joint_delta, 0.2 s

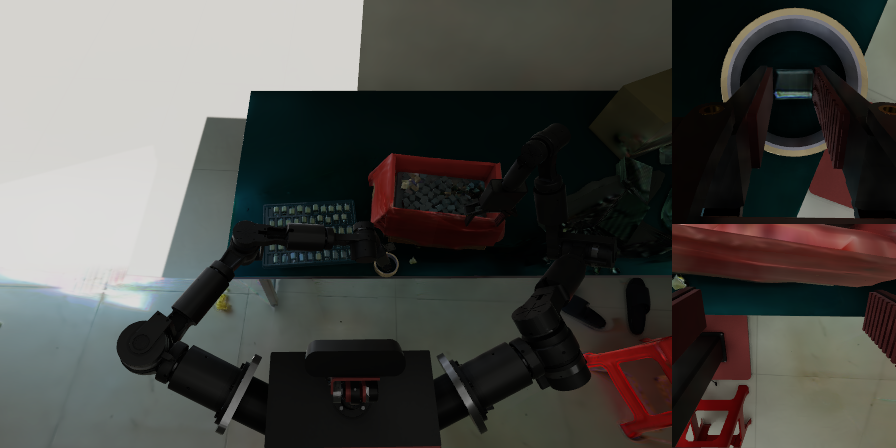R joints -59 40 116 -105 73 142 37, 452 -437 240, 2 0 -100, -1 -100 0, 86. L joints -2 98 -3 -56 -85 60 -20, 408 -157 29, 11 -29 -95, -94 -35 0, 25. Camera -127 37 1301, 48 -1 -88, -1 -100 1

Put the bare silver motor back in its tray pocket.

L493492496486499507494495
